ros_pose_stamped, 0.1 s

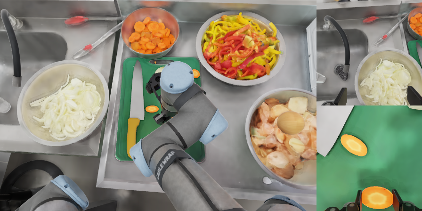R 403 -110 47, 0 1 -100, 63 -77 -1, 47. L 372 334 417, 48 -1 -88, -3 -100 0, 88. Camera 171 -107 808, 33 6 -94, 8 -100 -4
right_pose: {position: {x: 0.4027, y: -0.1097, z: 0.0471}, orientation: {x: -0.942, y: -0.336, z: -0.003, w: 0.006}}
right_gripper: {position: 0.0469}
left_pose: {position: {x: 0.3722, y: 0.3339, z: 0.4171}, orientation: {x: 0.969, y: -0.013, z: 0.246, w: 0.002}}
left_gripper: {position: 0.0876}

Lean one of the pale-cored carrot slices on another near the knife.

right_pose: {position: {x: 0.4093, y: -0.1026, z: 0.0478}, orientation: {x: -0.899, y: -0.437, z: -0.013, w: 0.038}}
right_gripper: {position: 0.0213}
